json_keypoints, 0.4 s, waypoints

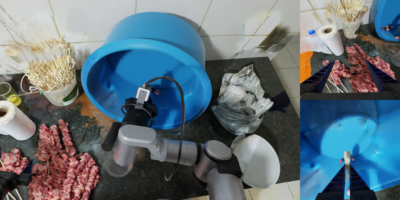R 538 -142 211, 84 -37 -40, -40 -92 1, 12. L 343 331 196, 80 -19 -58, -25 -97 -2, 103. Camera 152 -9 959, 43 -17 -89, -15 -98 12
{"right": {"points": [437.5, -97.9, 259.5, 544.4, -127.5, 210.8, 531.6, -157.0, 211.3]}, "left": {"points": [247.6, 353.2, 265.1, 327.7, 270.8, 194.4, 358.3, 390.4, 197.4]}}

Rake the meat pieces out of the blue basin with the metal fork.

{"right": {"points": [496.2, -102.2, 228.0, 607.6, -141.1, 204.1, 599.3, -159.3, 203.3]}}
